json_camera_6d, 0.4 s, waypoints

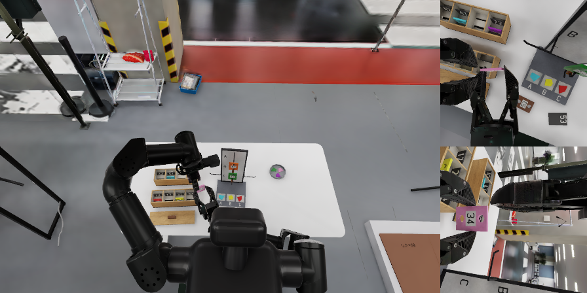R -100 218 1275, -36 -66 66, 93 -30 21, 44. L -124 197 1218, 0 57 82, 32 78 -54, 19. Camera 1324, 0 -57 -82
{"right": {"position": [-0.100, 0.218, 1.275], "rotation": [-0.065, -0.691, -0.720, 0.929, -0.305, 0.209], "gripper": 0.044}, "left": {"position": [-0.124, 0.197, 1.218], "rotation": [0.947, -0.265, 0.180, 0.320, 0.780, -0.538], "gripper": 0.019}}

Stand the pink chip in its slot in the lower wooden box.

{"right": {"position": [-0.100, 0.218, 1.275], "rotation": [-0.065, -0.691, -0.720, 0.929, -0.305, 0.209], "gripper": 0.000}, "left": {"position": [-0.099, 0.178, 1.218], "rotation": [0.927, -0.309, 0.211, 0.374, 0.761, -0.530], "gripper": 0.018}}
